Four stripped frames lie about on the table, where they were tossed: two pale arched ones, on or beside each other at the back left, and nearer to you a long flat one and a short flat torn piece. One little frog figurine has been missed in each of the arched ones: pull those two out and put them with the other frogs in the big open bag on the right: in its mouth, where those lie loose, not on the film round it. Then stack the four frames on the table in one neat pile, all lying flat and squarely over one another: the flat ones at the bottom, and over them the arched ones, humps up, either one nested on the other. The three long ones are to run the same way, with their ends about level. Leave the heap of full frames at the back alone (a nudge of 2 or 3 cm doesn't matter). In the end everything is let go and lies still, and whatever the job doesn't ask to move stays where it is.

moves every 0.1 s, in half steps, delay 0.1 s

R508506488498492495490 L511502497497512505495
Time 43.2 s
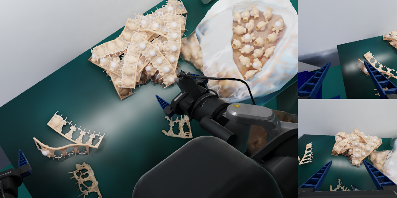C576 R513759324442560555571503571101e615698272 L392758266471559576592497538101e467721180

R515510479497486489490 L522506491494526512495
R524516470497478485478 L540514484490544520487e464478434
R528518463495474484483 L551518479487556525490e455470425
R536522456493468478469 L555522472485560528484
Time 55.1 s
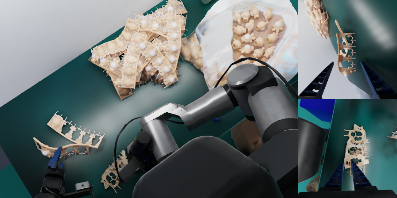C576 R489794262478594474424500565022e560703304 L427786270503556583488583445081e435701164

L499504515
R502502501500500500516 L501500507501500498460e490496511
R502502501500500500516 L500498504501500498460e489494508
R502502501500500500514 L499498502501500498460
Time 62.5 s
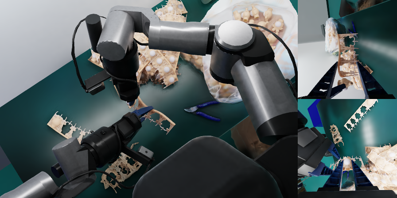C576 R484750308505593464462535586025e541674318 L498755301563554556462584462056e420679219

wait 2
R500480509
R500460518
R539462542504512500490 L494504490491488500490
R580476559508522497490 L489510481482478500490
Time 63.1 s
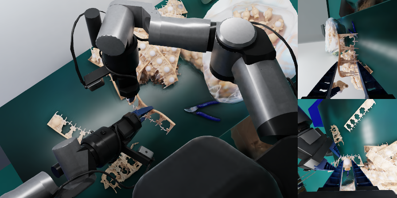C576 R485746311504593464464535586025e544671319 L498755301562554557462584461056e420680218

R614498567510528494490 L485516463471462499490
R616508562511530497490 L481520454462448499490
R621514562512530495490 L482520448461444498490
R623514563510530494490 L483518451460446500490
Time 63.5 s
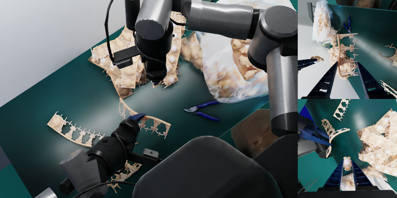C576 R505744324499596471482528594025e565667324 L493759294543568559477571434056e421689208

R621514562510532494490 L484520452460446500490
R623512563510532494490 L484518453462446500490
R621512562512532495490 L483520451462446500490
R622512560512532495490 L482520452462446500490
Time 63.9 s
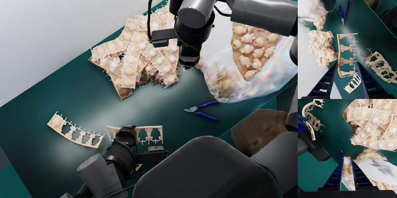C576 R528746337497598480505520598025e585662322 L487764284520585549509548413056e427698206

R625512560510534494490 L484520452460446500490
R625512560510534494490e562482471 L483520451459446501490
R624512561513534493490e555484472 L480524451459446501490e506476562
R625514560513534493490 L480526451459446501490e486442580
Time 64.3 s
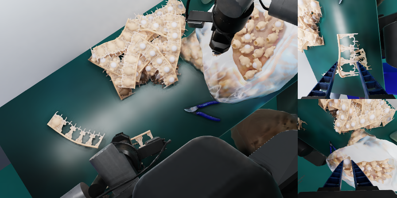C576 R552748351496599489528511595025e598657317 L483769273504596526545522414056e434702213

R626514560510534494490 L471534460463454506490
R625512560510534494490 L475546460466456505490
R608522553507528495490 L490546472479474502490e509492522
R592534548505520496490 L497538492493494501490e502488519
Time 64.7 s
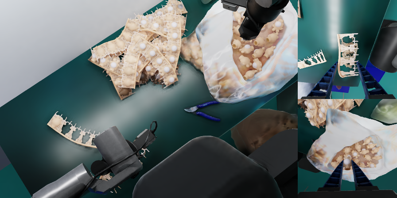C576 R575750364498600498549502587025e604654313 L479776264498600502572503430056e433696223

R559536530502510496490 L501520498
R533532515 L499508497
R512520504 Le495484513
R505510498 Le496484512
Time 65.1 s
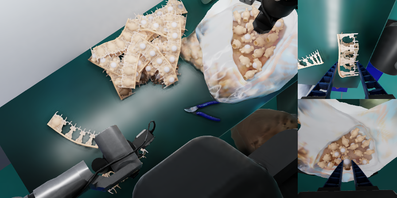C576 R586756370500600500555500584025e604658314 L479780264498600500573502431056e434695225

R502504496
R500504496
R502504496
R501502498
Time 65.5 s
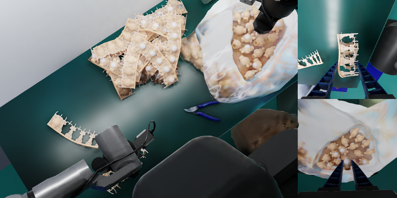C576 R586756370500600500555500584025e603658314 L479780264497600500572502431056e433693226

hold
hold
hold
R499522497 L503512499501500503490
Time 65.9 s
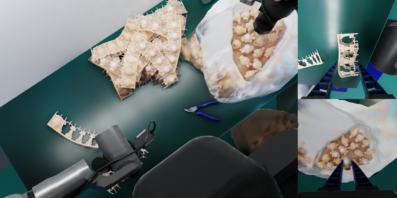C576 R586756370500600500555500584025e603659314 L479780264497600500572502431056e433693226

R499544497 L503524499
R502542496 L505536498501500503490
R503526499 L503540499502498505490e513492523
R501510503 L505528498e506482528
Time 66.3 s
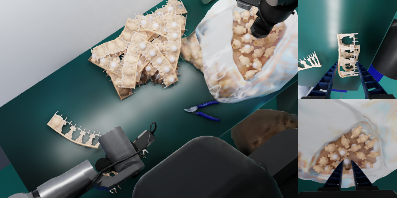C576 R586763369500600500555500584025e602663314 L479785264495600501573504432056e435695227

R498506499 L497512501
R500502500501500503518 L497504501500502500520
R500500500502500501518 L500502500500502500520
R502498501500500500515 L500500500500500500517
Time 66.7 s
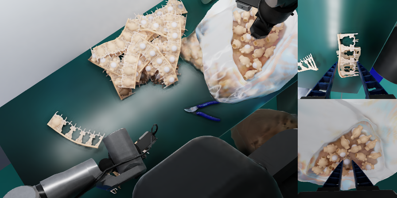C576 R586764369499600500555501584033e602663314 L480788264494600501573505432065e436693230

R501496503
hold
hold
hold
